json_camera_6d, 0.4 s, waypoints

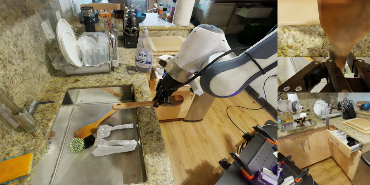R 77 44 601, -36 65 67, 5 73 -68, 28. Camera 680, 2 -73 -68
{"arm": {"position": [0.077, 0.044, 0.601], "rotation": [0.930, 0.211, 0.301, 0.054, 0.731, -0.681], "gripper": 0.028}}

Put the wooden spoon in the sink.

{"arm": {"position": [-0.053, 0.112, 0.535], "rotation": [0.931, 0.185, 0.313, 0.087, 0.723, -0.686], "gripper": 0.000}}
